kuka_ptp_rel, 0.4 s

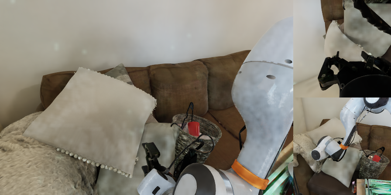R joints 49 47 32 -108 -98 93 63, 351 530 525, 91 -17 -38, -35 17 -92, 88. Camera 71 717 1019, 69 -44 -57, -51 -86 6

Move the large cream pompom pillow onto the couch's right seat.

PTP_REL {A1 9.84, A2 13.16, A3 -5.89, A4 11.77, A5 -4.86, A6 -7.86, A7 2.65}
